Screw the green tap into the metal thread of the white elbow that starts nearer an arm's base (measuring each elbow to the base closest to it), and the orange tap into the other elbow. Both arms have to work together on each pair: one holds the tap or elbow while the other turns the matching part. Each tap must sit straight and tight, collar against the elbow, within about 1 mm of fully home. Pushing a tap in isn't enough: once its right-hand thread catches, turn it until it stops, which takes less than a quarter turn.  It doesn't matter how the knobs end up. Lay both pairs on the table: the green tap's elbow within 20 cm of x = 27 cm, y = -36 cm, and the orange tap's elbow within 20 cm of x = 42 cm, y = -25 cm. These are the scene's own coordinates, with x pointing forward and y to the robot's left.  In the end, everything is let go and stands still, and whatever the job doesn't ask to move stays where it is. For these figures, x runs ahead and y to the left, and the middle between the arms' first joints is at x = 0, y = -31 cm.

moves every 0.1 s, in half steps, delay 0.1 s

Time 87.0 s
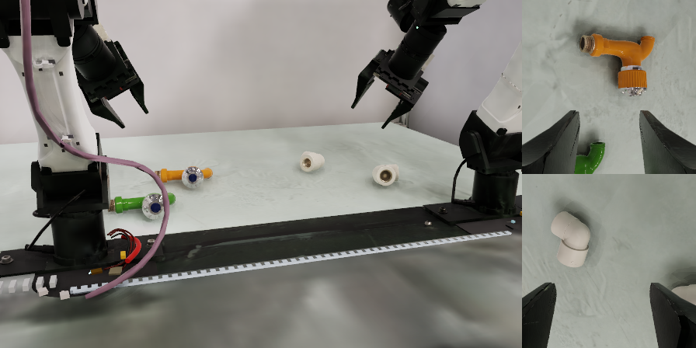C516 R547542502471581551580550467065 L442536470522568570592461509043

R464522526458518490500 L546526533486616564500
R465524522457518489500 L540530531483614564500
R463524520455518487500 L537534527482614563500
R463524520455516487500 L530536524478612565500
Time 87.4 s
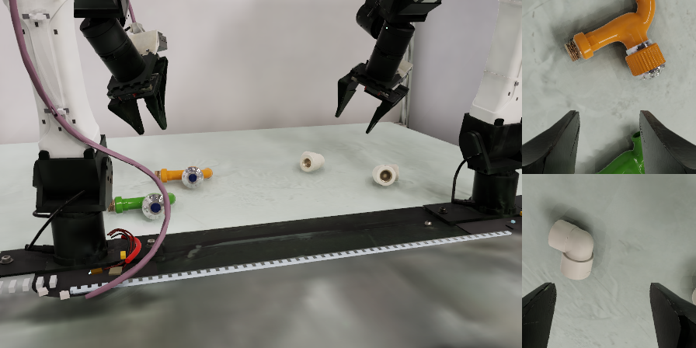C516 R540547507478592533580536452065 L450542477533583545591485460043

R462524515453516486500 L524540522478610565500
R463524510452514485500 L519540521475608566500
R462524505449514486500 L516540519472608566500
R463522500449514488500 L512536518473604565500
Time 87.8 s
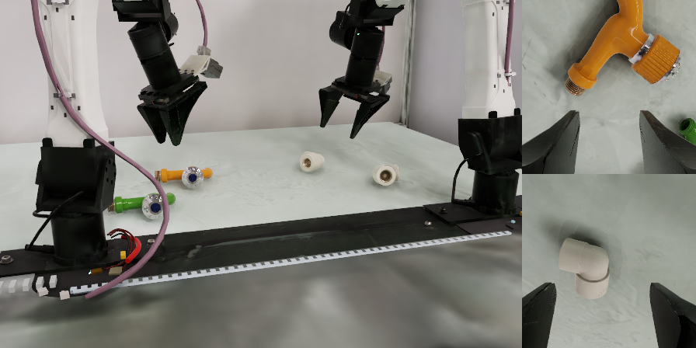C516 R534553513487598514579519442065 L456551483523595519561501421043

R466522496449514488500 L508532516472600563500
R475512487457512491500 L499520504476580551500
R481504482466508493500 L494506501481562540500
R491494474475506494500 L486494492487540525500
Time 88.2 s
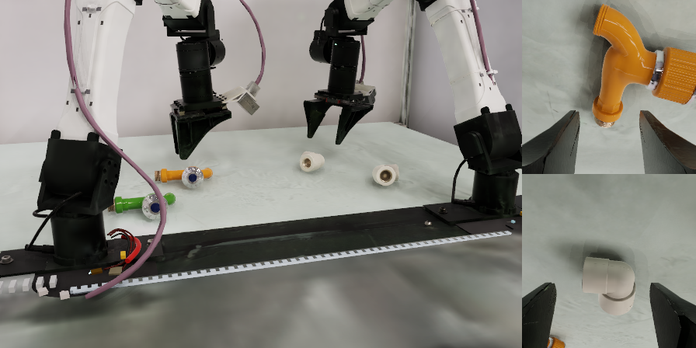C516 R529558517491600497577505436065 L460558487503600503523502403043

R496486475482504497500 L484484491491524516500
R498486479488504499500 L489482492494514508500
R498486482491504499500 L494484491497510505500
R496488485493504500500 L496486492495508504500
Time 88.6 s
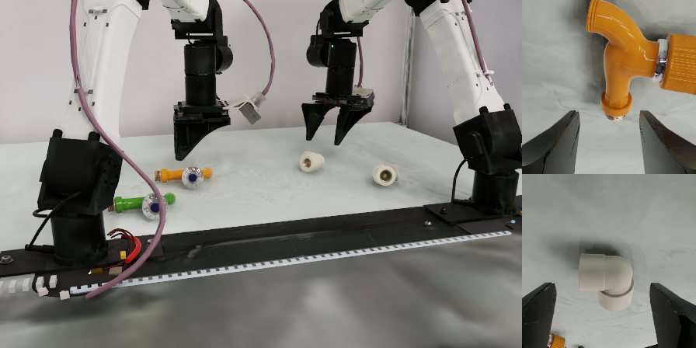C516 R529558516492599493577501436065 L458557487498600501516501401043

R498488486493502500500 L499486492495506504500
R497488488494502498500 L499488492496504502500
R496490492 L501492496
R498496496 L502498494
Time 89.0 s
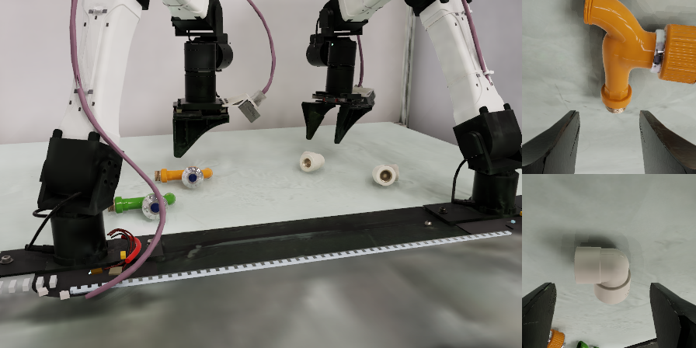C516 R528556514493599491576499435065 L458556486497600500514500401043

hold
hold
R502504501
R502504501
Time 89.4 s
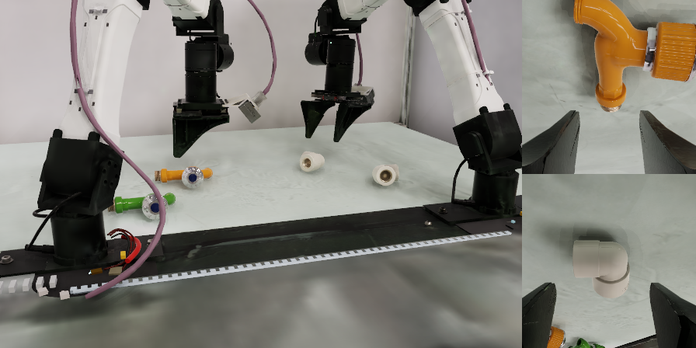C516 R528556514493599490576499435065 L458556486496600499513499401043

hold
R502504501
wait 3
R495512497 L494510501
R489522492503498500500 L488520499
R482536484 L482534497501498498500
R478544479 L476544493500496497500
R478538482 L476544493
R483534490 L478538497
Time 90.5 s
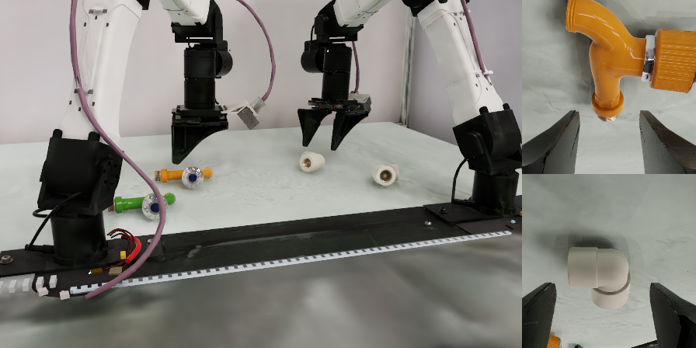C516 R526561511494599489577498436065 L456560484496600497514498401043

R488530496 L484534501
R491528496 L488532499
R492524497 L490526497
R493522495 L488526496
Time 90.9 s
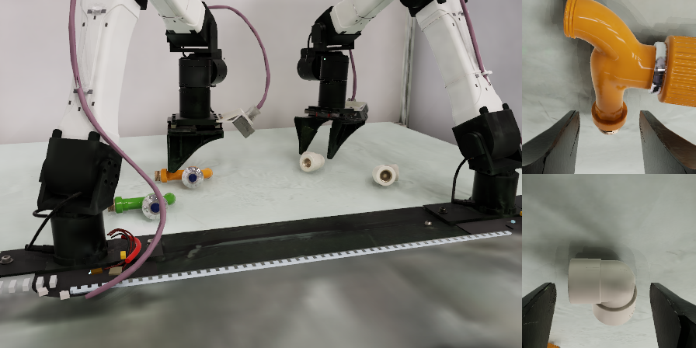C516 R524565510493599490576499435065 L455564485497600499514500401043

R495522494 L486528495
R495520494 L487526493
R496518492 L489526492
R495514494 L490524493
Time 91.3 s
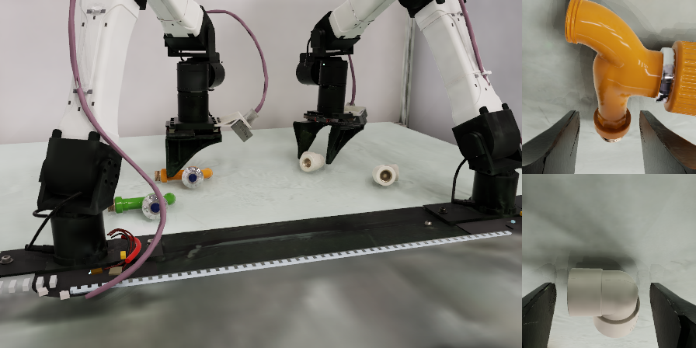C516 R524567510493599491576499435065 L454565485497600500514500401043

R497512493 L490522493
R497512493 L489522492
R499510494501500498491 L490520490496500499492
R499508494501500498491 L491520489496500499492
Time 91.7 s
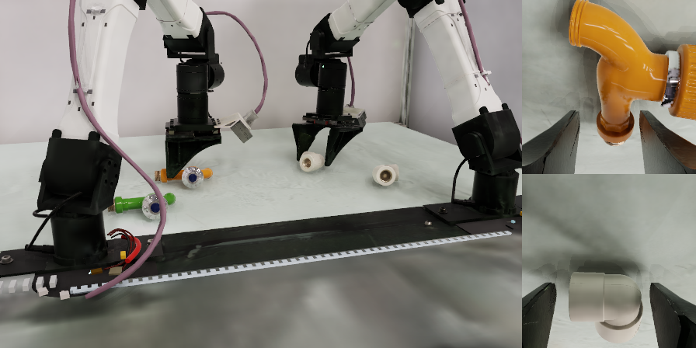C516 R523568510493599491576500435063 L454566486497600501514501401041

R500508493501500498493 L491518489496500499494
R499506494 L491518489
R501504496 L493516490
L496510495
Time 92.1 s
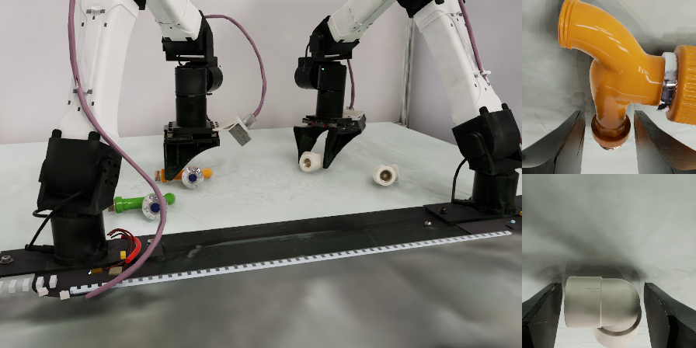C516 R523569509493599491576499435057 L453567484497600499514500401035

R502498501500500500460 L501506498500500497464
R502498501500500500460 L503504500500500497464
R502498501500500500460 L501502498498500499475
R502498501500500500460 L501502498498500499474
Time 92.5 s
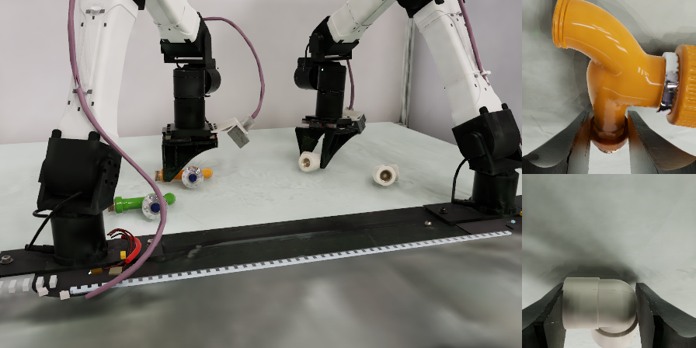C516 R523569509493599491576500435045 L452568484497600499514500401026

R502498501500500500460 L501502498498500499474
R502498501500500500460
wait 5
R500488500 L501492498
R500478500 L501482498
R498458496504494505490 L511466495502506501490
R496440495507490510490 L519448494505510503490
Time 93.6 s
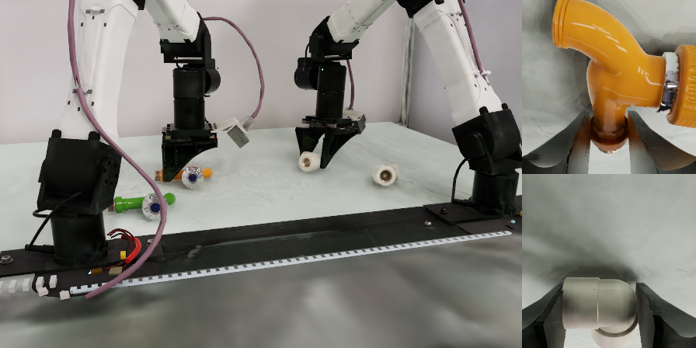C516 R523569508494599490576498435046 L452568484497600499514499401026

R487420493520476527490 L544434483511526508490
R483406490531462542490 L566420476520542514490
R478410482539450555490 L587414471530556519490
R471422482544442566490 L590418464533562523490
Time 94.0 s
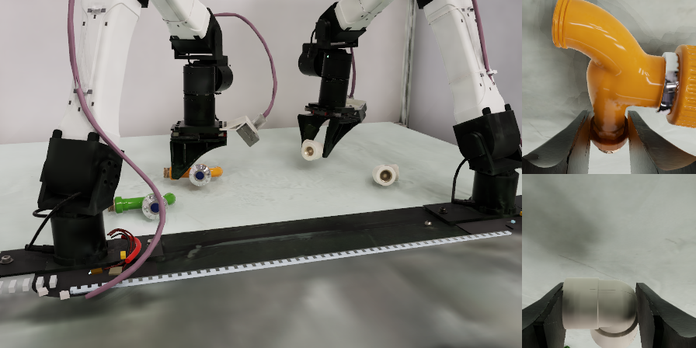C516 R523559505484599497582512445046 L462563481496600502498502400026

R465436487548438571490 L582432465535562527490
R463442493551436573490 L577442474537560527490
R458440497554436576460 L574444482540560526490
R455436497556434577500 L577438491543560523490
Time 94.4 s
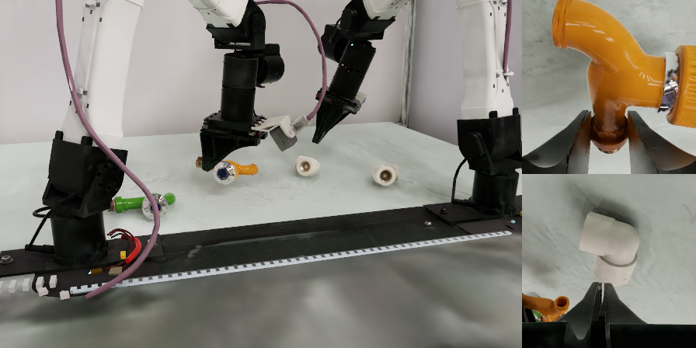C516 R522553500456590505585544471000 L476559471488598512464507407026

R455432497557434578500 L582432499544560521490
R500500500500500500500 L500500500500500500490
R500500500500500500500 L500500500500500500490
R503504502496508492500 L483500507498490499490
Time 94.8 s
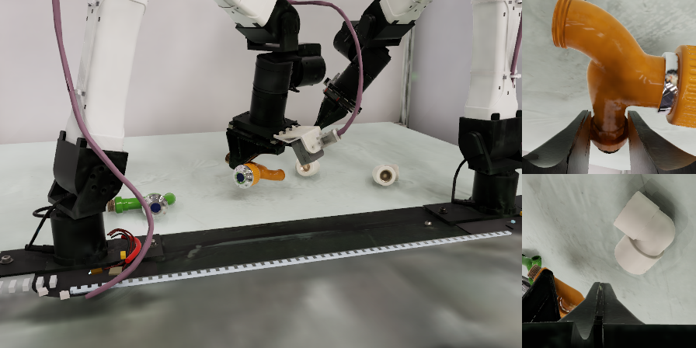C516 R521551498442581506580558485000 L484559469488598518448510415026

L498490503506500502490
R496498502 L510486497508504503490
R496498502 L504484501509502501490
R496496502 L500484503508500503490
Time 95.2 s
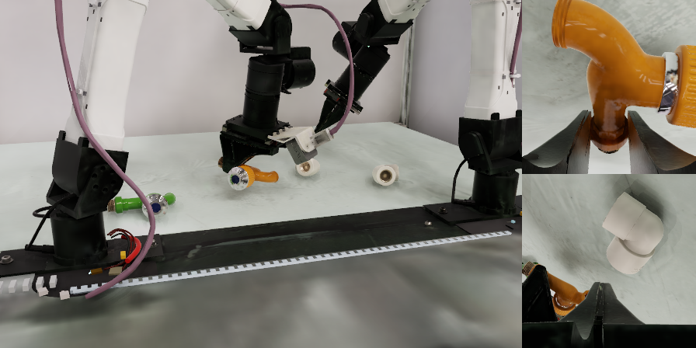C516 R521551498443582506580557485000 L483559469487598518449509414026

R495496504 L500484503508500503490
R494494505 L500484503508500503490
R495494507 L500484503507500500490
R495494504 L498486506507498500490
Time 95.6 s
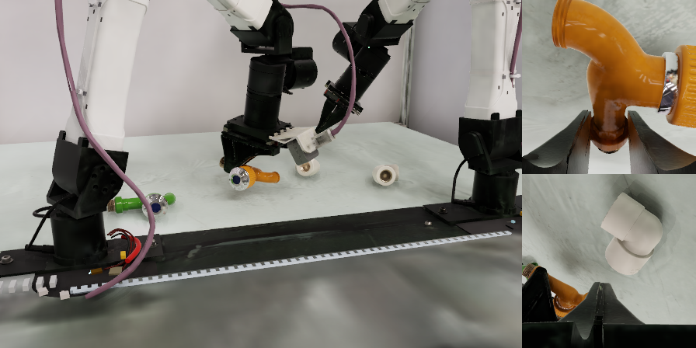C516 R521551498443582506580558485000 L484559469487597518448509415026

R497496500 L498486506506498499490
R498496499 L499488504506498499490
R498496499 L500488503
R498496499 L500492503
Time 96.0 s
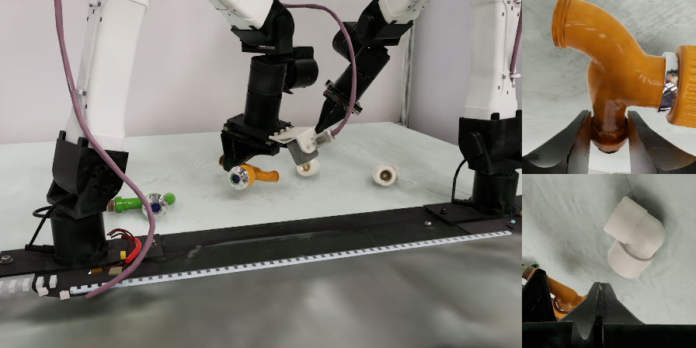C516 R521551499442581507580558486000 L483558469486597520448510415026

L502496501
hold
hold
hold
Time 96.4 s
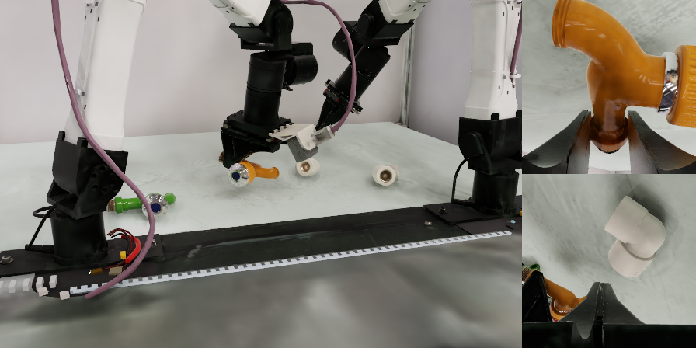C516 R521551499442581507580558486000 L484557470487597521449512415026

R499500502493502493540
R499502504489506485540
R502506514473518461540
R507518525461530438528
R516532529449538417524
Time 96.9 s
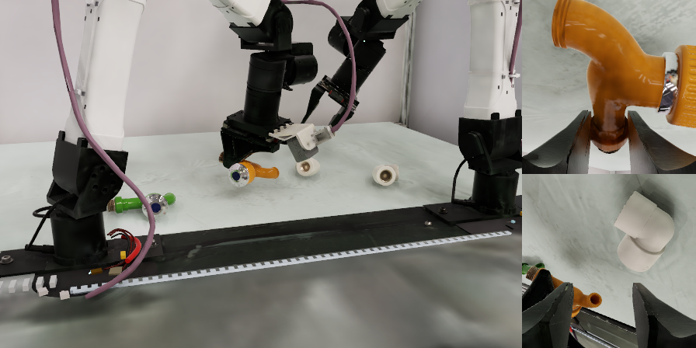C516 R518548501448586505583551479051 L484557470487597521449512415026

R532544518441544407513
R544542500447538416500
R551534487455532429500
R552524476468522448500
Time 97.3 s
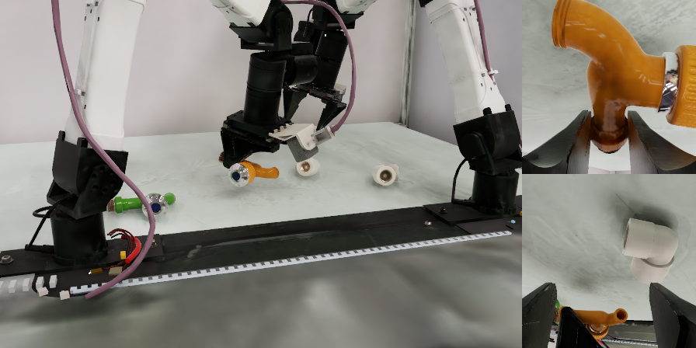C516 R516552507477597491589518458065 L484557470487597521449512415026

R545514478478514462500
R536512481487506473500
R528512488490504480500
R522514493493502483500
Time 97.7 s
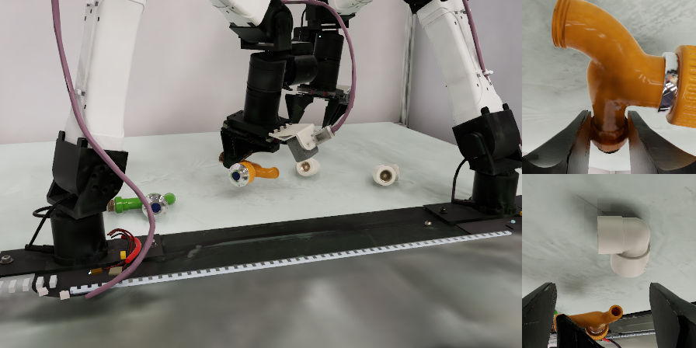C516 R519552505485598486588506453065 L484557470487597521449512415026

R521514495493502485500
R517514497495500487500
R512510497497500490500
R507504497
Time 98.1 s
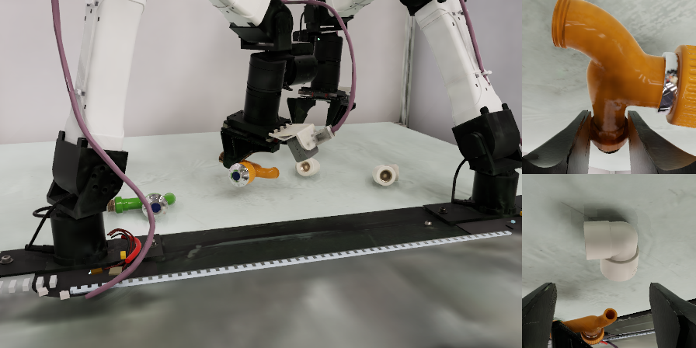C516 R521554505491598483588500452065 L484557470487597521448512415026

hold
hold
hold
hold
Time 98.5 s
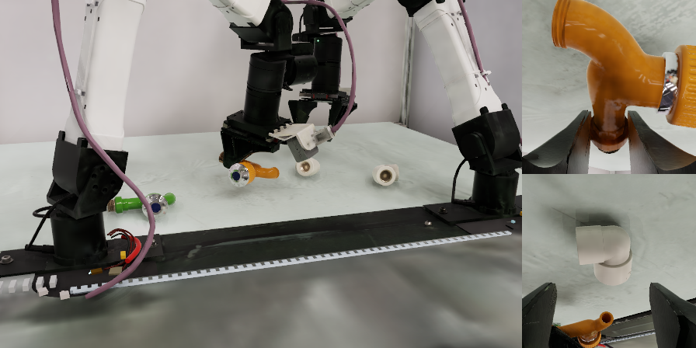C516 R522554504493598483588498452065 L484557470487597521448511415026

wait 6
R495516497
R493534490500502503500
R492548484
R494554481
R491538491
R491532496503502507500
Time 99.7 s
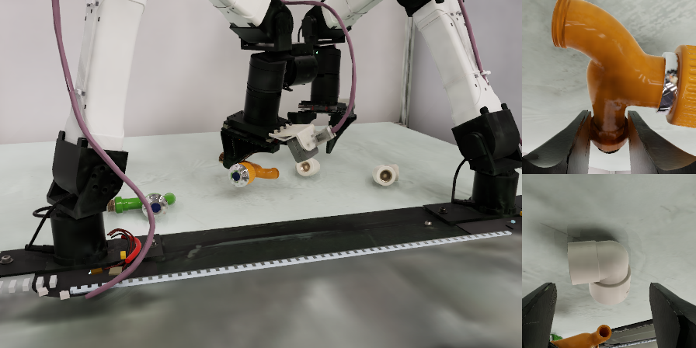C516 R521561502494598482588497452065 L484558470487597521448511415026

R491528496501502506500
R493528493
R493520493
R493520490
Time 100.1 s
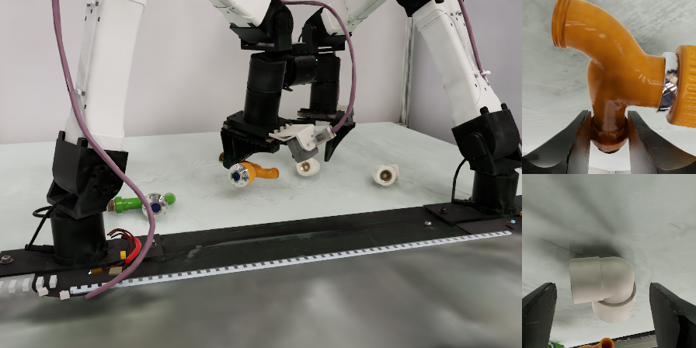C516 R520564502492598484587499452065 L484558470487597521448511415026

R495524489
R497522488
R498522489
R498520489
